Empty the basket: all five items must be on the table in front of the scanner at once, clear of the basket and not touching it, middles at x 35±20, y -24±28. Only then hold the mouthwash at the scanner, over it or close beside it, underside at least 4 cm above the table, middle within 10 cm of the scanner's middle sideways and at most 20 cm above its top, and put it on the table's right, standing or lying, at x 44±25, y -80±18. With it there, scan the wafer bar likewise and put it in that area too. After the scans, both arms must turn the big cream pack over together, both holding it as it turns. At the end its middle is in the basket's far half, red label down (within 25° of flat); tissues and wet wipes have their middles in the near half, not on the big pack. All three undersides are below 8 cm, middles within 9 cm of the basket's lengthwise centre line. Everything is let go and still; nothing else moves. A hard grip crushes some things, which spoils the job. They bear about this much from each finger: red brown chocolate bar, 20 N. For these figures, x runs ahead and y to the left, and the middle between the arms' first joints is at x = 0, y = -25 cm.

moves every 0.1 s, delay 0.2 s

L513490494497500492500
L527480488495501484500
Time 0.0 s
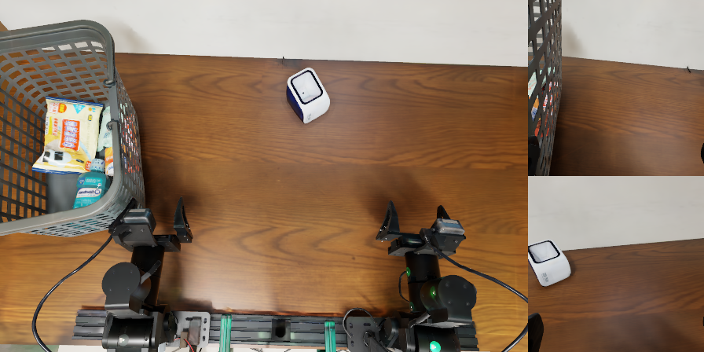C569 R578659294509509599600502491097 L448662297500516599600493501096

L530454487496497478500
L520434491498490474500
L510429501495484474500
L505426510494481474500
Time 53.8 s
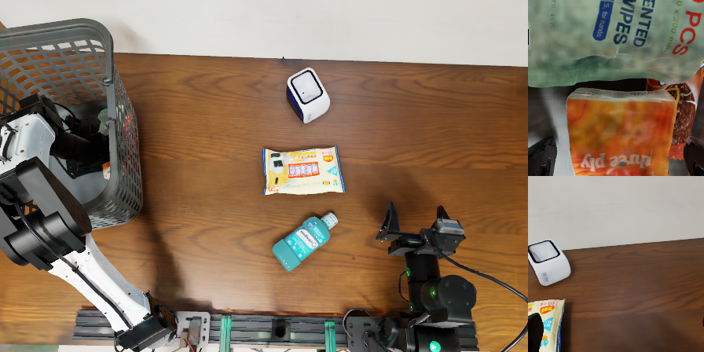C569 R578659294509510599600502491097 L406695331525596514592472527075

L501496500
L501497500
L502498500
L502498499
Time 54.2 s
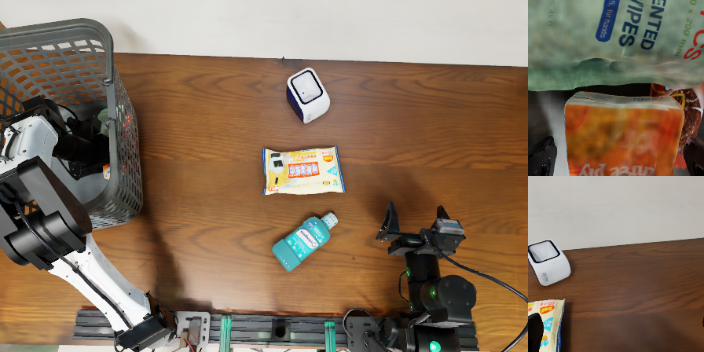C569 R578659294509510599600502491097 L406696331524596515592473529075

L502498499
L502498499501501500495
L502498499501501500495
L502498499501501500494
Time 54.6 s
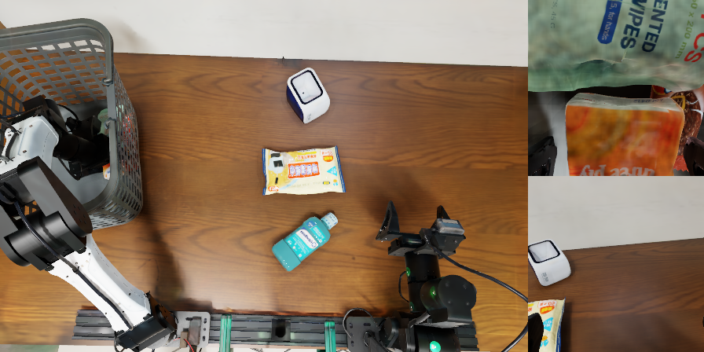C569 R578659294509510599600502491097 L406696331523596515592473529074

L503497498501501500494
L503497499501501499494
L504497499501501499494
L503496500501501499494
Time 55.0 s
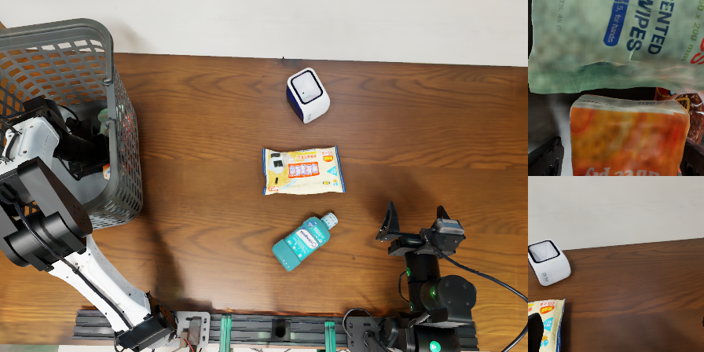C569 R578659294509510599600502491097 L406697331522596516592474529066

L502497500501501499494
L501496501501501499494
L500496501501500500494
L499496502501500501494
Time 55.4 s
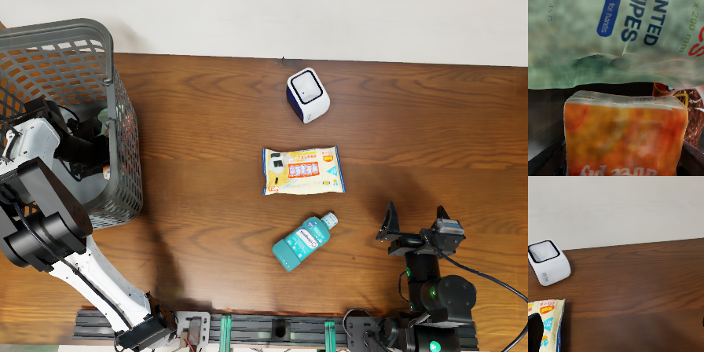C569 R578659294509510599600502491097 L406697331523596515592473529057

L498496502501500501494
L498497501501500501495
L498497502501500501495
L499497501501500500507
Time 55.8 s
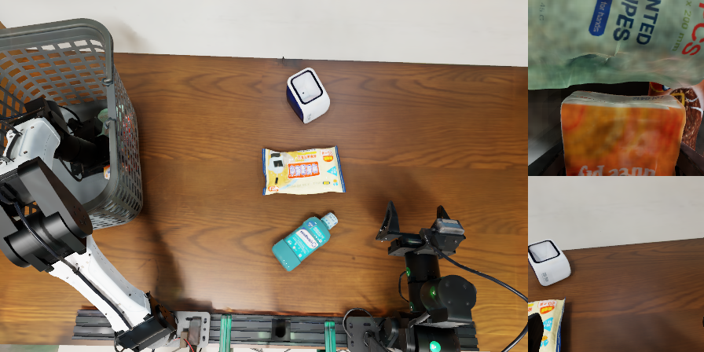C569 R578659294509510599600502491097 L407697331524596515592473528054

L499497501
L498497501
L498497501
L498497501
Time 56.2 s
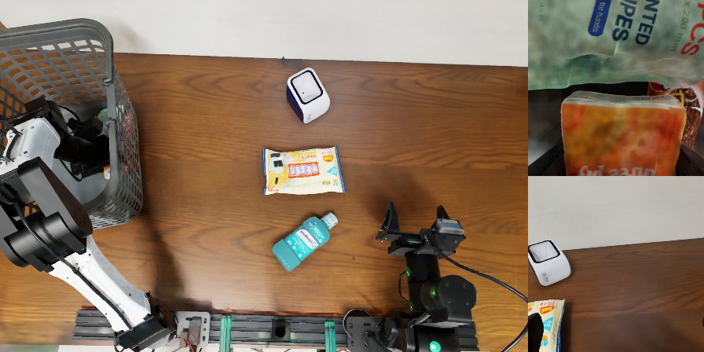C569 R578659294509510599600502491097 L407697331524596516592473528053

L498498501
L498499501
L498499501
hold
hold
L499499501
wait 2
L497475498501500502500
L495451495
L492431495506501506500
L488425495509502510500
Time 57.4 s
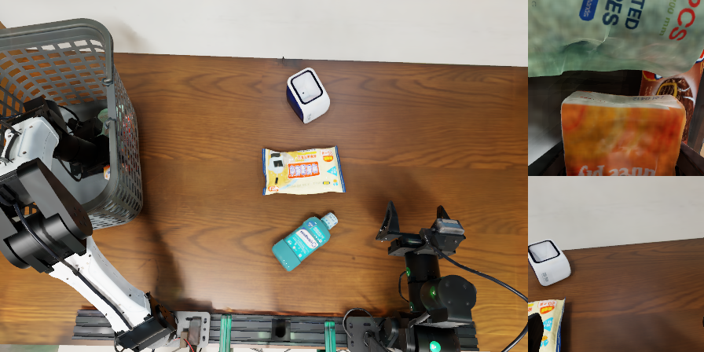C569 R578659294509510599600502491097 L408693329525596513592472528053

L491428489509502510500
L492434486507502511500
L494437484507502511500
L495437484507502512500
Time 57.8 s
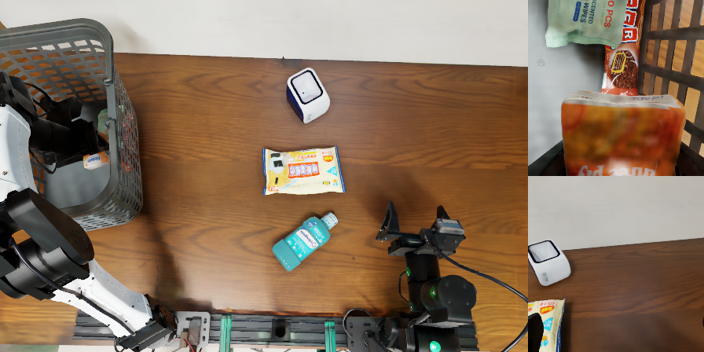C569 R578659294509510599600502491097 L408667327520595522594475523053

L497436482508502512500
L499436482508501512500
L503438480508501512500
L507440480509501512500
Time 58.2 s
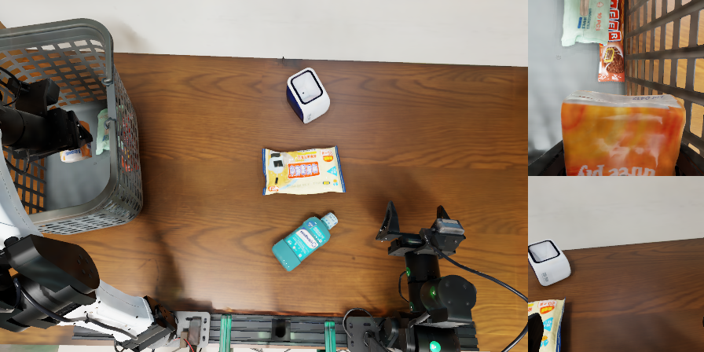C569 R578659294509510599600502491097 L410644321512594531597481518053

L517446480509501512500
L525450481509502511500
L532466485506502509500
L533479490503501506500
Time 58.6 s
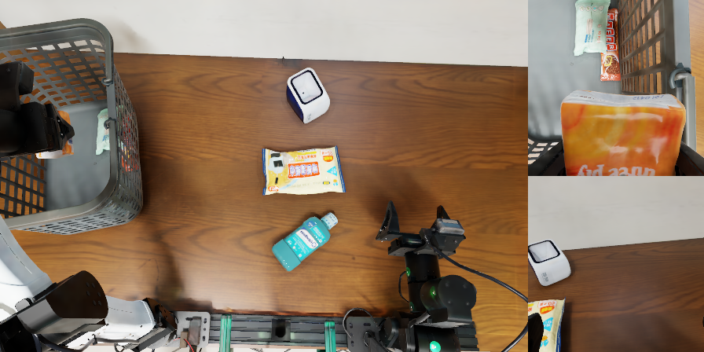C569 R578659294509510599600502491097 L416622313503590543599490513053

L531491492500500504500
L530502493497499502500
L531508493495498501500
L532513492494498501500
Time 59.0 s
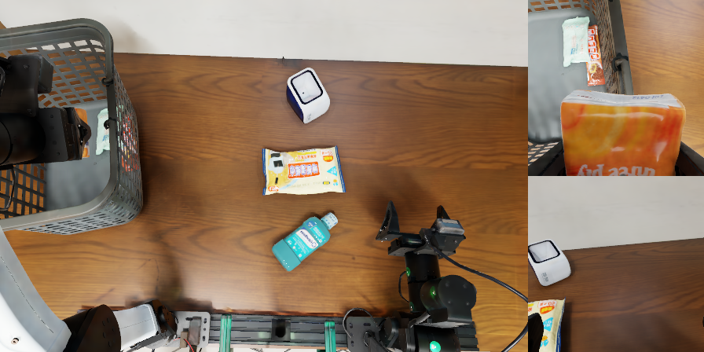C569 R578659294509510599600502491097 L430611308501586551600496504053

L530521493492498500500
L529527493490498501500
L527529495490498501500
L522535497490498502500
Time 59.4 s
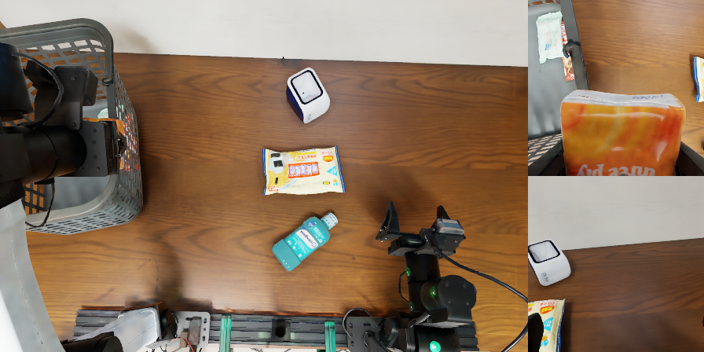C569 R578659294509510599600502491097 L444612303505587549600496497053

L518540498490497502500
L515543498490498503500
L511547499490498504500
L508549500490499504500
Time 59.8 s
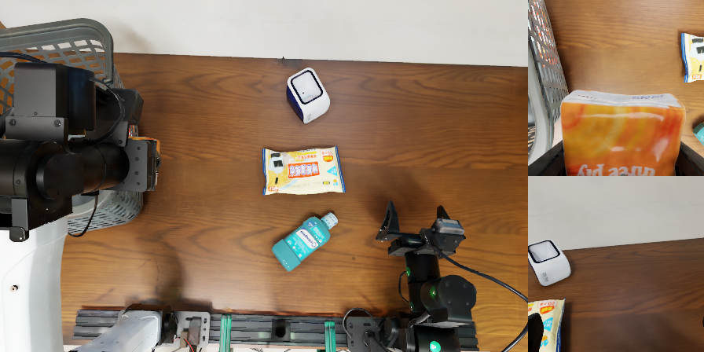C569 R578659294509510599600502491097 L454621300507591542600496492053

L505551500490499504500
L504551500490499504500
L503552499491500505500
L502551498491500505500
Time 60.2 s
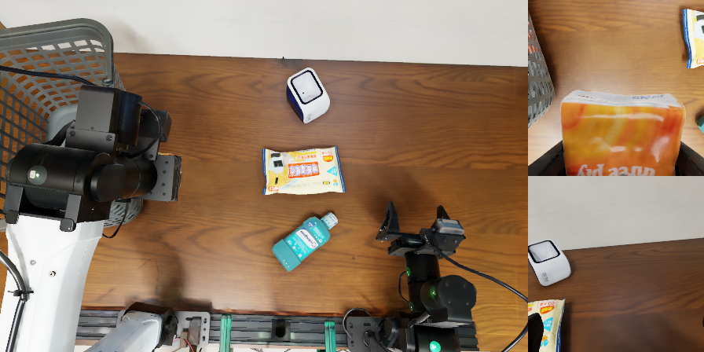C569 R578659294509510599600502491097 L458633299508593535599496489053

L500552497491501505500
L499552496491501505500
L500552495492501505500
L500552494492502505500
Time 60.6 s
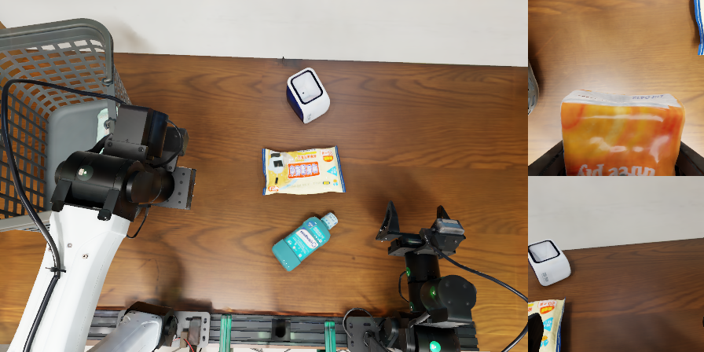C569 R578659294509510599600502491097 L461649299507596528599497486053

L499553494492503505500
L498553493491503505500
L499554491491504505500
L499557490490504505500
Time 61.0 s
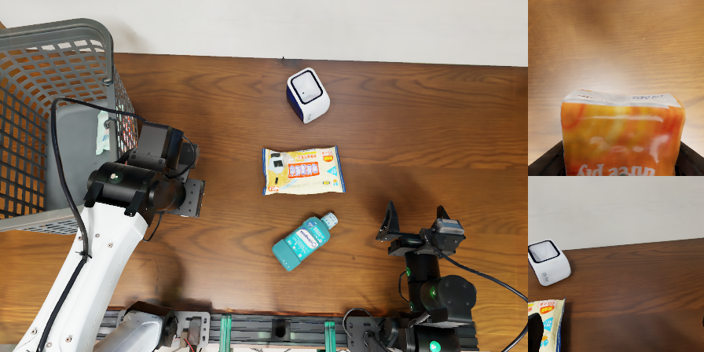C569 R578659294509510599600502491097 L462663298507597524598497483053

L499558489489504505500
L499558487489504505500
L499558486490504505500
L498555484490504505500
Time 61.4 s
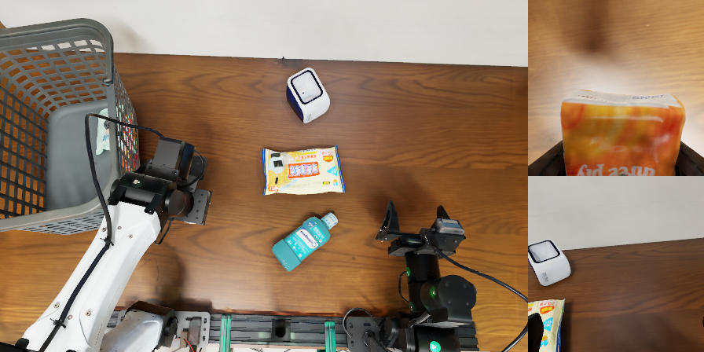C569 R578659294509510599600502491097 L463677297507598520598498479053

L497542485490503505500
L496537486492502505500
L496535490494502504500
L495536488493501505500
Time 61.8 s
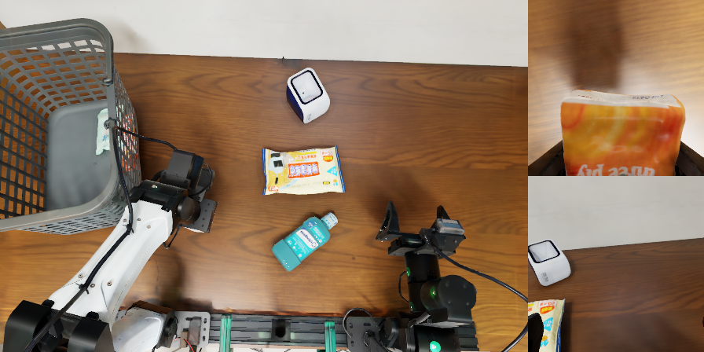C569 R578659294509510599600502491097 L464689295506599515597498475053

L495534486492501505500
L495530487493501504500
L495527488494501504500
L494525488494501504500
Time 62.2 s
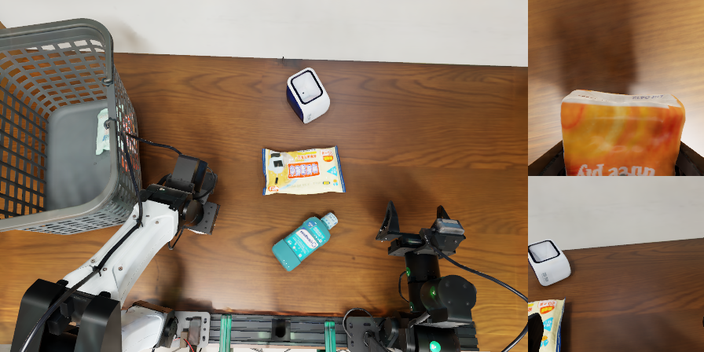C569 R578659294509510599600502491097 L464695295506599514597498474053

L494524487494500504500
L494524487494500504500
L494523487494500504500
L494521487493500504500
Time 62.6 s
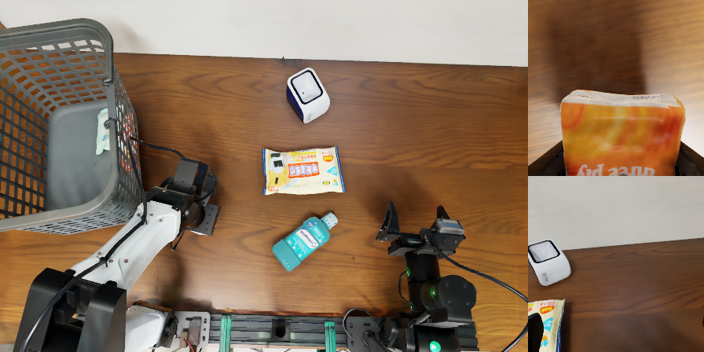C569 R578659294509510599600502491097 L464698295506599514596498473053

L494518487494500504500
L495517488494500504518
L495516489495500504518
L495516489494500504510
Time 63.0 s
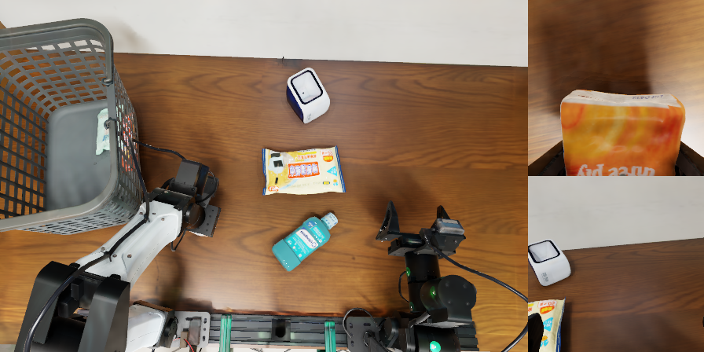C569 R578659294509510599600502491097 L464700295505599514596498473057

L494516488494500504500
L495513489495500503500
L496507494498500503500
L498503499
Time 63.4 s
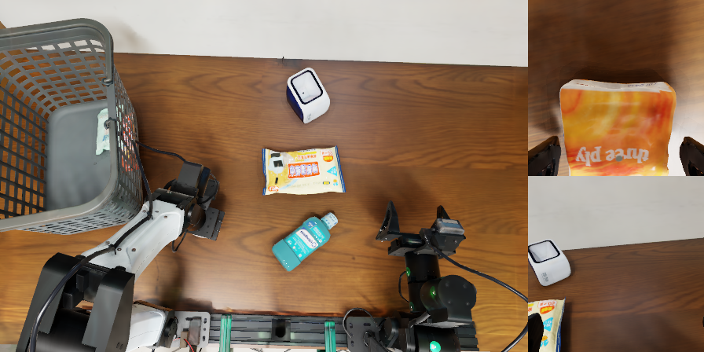C569 R578659294509510599600502491097 L464703293504599510596498473070

L498501500
hold
hold
hold
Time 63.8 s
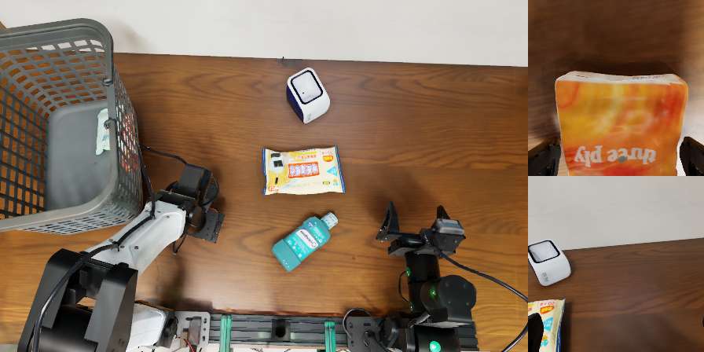C569 R578659294509510599600502491097 L463704292502600509596500473070

hold
L500476501500499499505
L500452502501499499505
L504431520509497498500
L509421542517495496500
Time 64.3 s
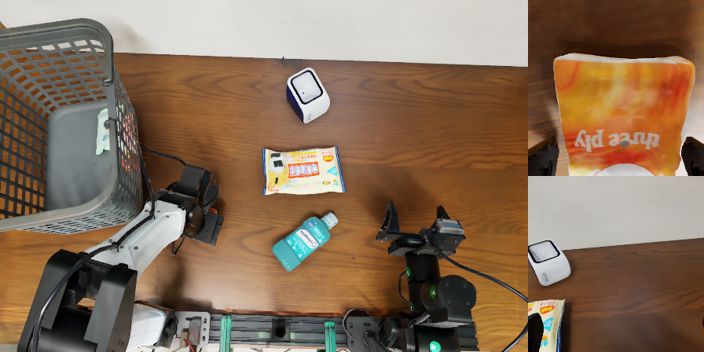C569 R578659294509510599600502491097 L462703288500600503596501473074

L508421543517493496500
L506424538515492496500
L504422535516491496500
L502421533516491496500
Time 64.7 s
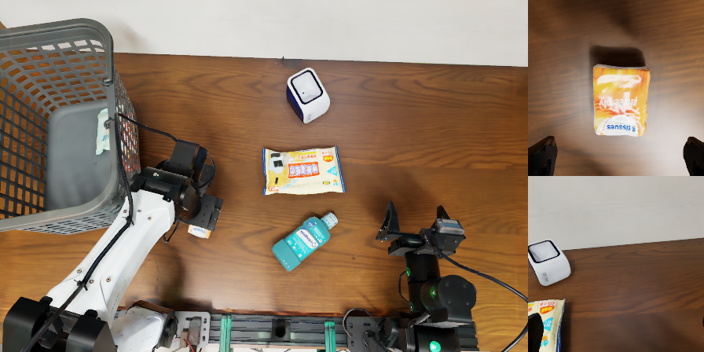C569 R578659294509510599600502491097 L464681296502599511597501476075

L499419532516491496507
L495419531516491495507
L485423530516490495500
L478429528514490495500
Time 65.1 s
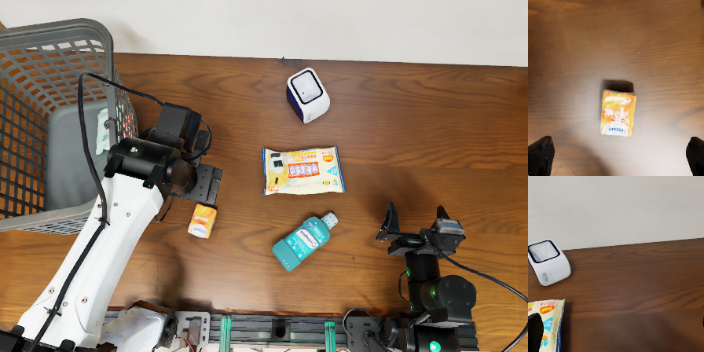C569 R578659294509510599600502491097 L466657306504597524598500482080

L470435526512490495508
L465437525512492495508
L462448521511494495500
L463458517510496495500
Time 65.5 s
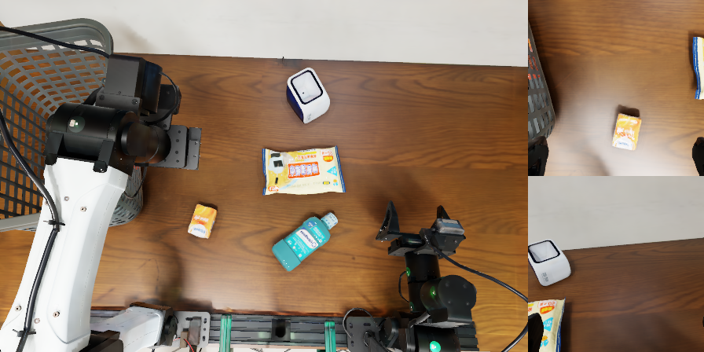C569 R578659294509510599600502491097 L458635315503593538600499494087

L463471512507498495500
L464478510507499495500
L464482508506499495500
L465486507506500496507
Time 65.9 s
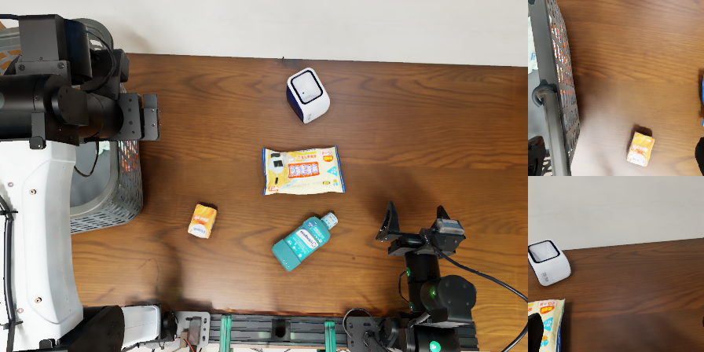C569 R578659294509510599600502491097 L445624321502589545600496503089

L464488507506500496507
L464491507506500496500
L463494508506500496500
L463496508506500496500
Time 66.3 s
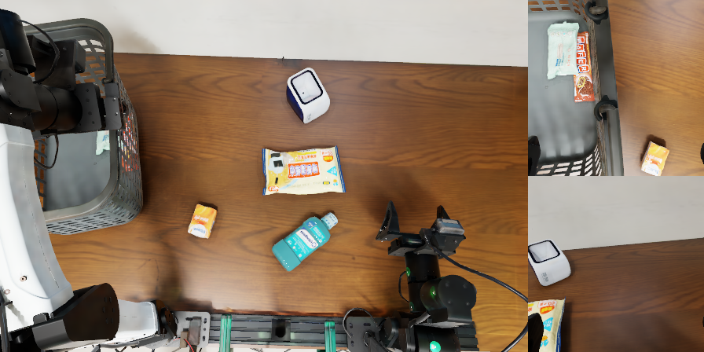C569 R578659294509510599600502491097 L429623324502588547599492510095

L464497509506500496500
L464500511507500496500
L465504512507501496500
L467506512506501496500
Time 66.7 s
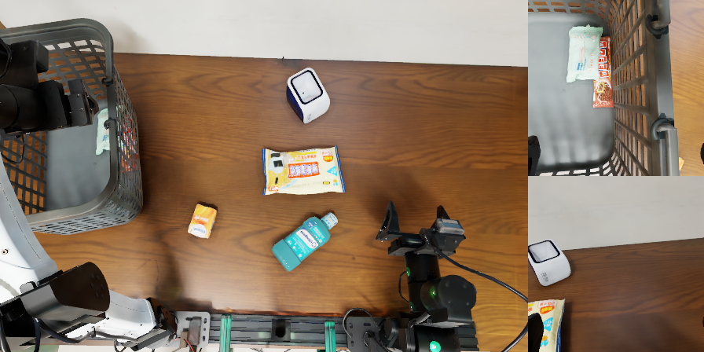C569 R578659294509510599600502491097 L415626326503588548598489515095

L470511513505501496500
L473515515505501496500
L475517515504500496500
L481525515502501495500
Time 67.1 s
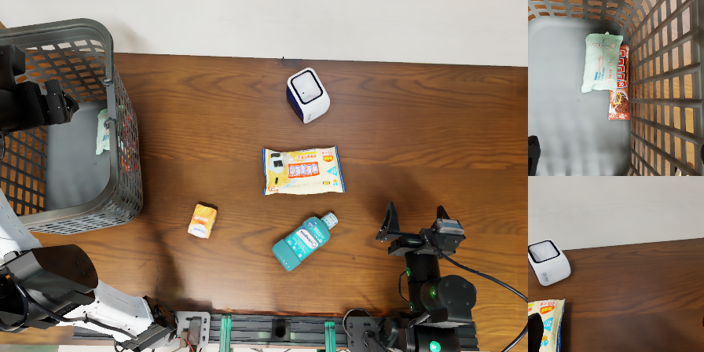C569 R578659294509510599600502491097 L403632330504587549597485518095

L486531515500501495500
L489535515499501494500
L493537514499501494500
L496538515499500494500
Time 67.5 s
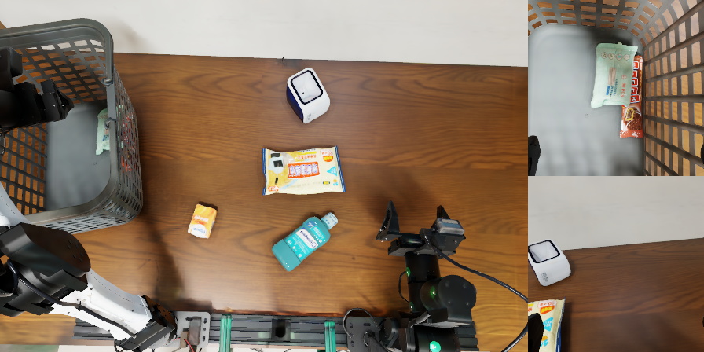C569 R578659294509510599600502491097 L396641336505587549597483519095

L498539515499500494500
L502539516499500494500
L504540516498500493500
L508540516498500493500
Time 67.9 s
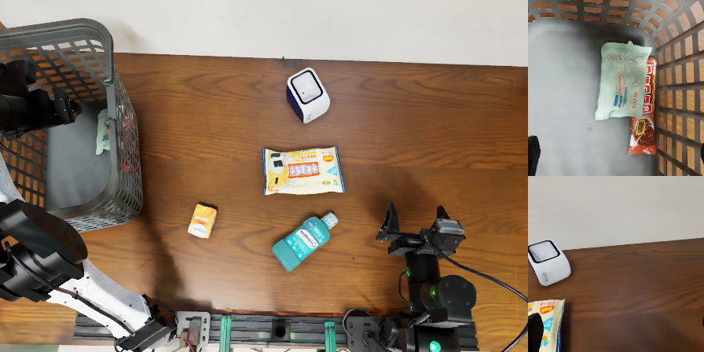C569 R578659294509510599600502491097 L393654341507588548596482520095

L509538517498500493500
L509534514498500494500
L508528512499499494500
L507523510499499495500
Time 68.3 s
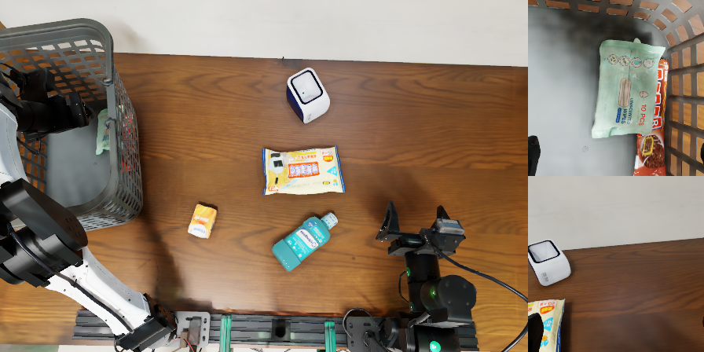C569 R578659294509510599600502491097 L393668346510589545596480520095

L506519508500499495500
L506513506500500496500
L506511505500500496500
L506510505500500496500
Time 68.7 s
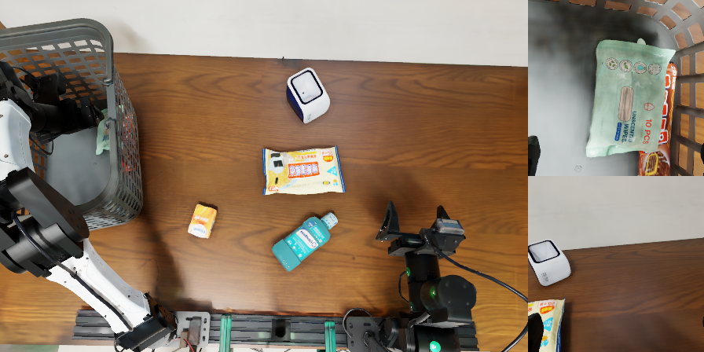C569 R578659294509510599600502491097 L394675349511589544595478521095

L506511505500500496500
L506512505500500496500
L506511505500500496500
L506511505500500496500
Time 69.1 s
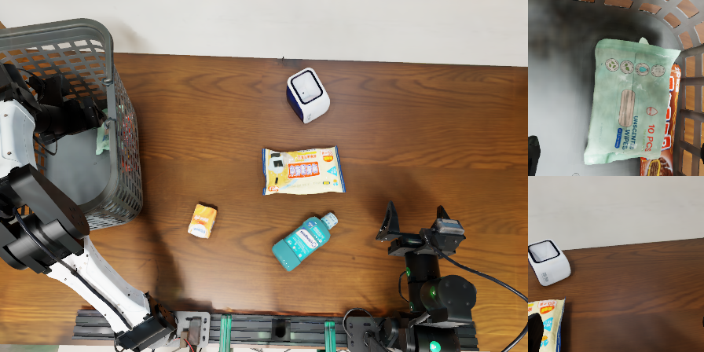C569 R578659294509510599600502491097 L394678350511589543595478521095

L506508504500500496500
L506506503500500496500
L506503503501500497500
L505502503501500497500
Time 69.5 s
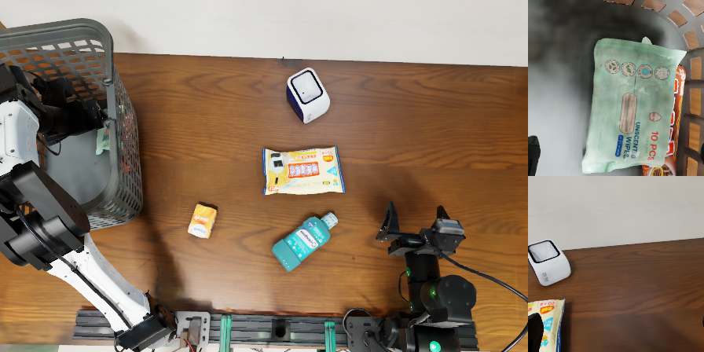C569 R578659294509510599600502491097 L395680350512590543595477522095

L506502502501500497500
L505501502501500497500
L505501502501500497500
L504500502
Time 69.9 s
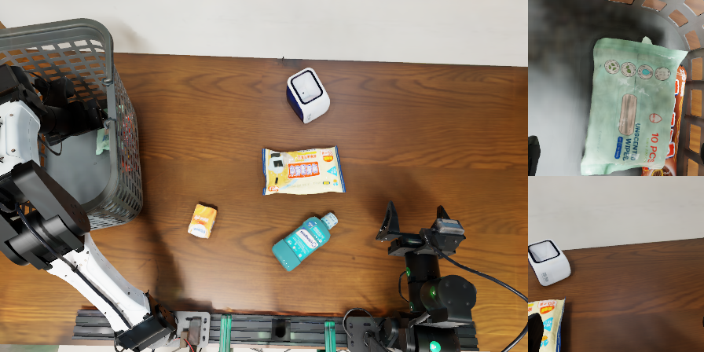C569 R578659294509510599600502491097 L395681351512590543595477522095

L503500501
hold
hold
hold
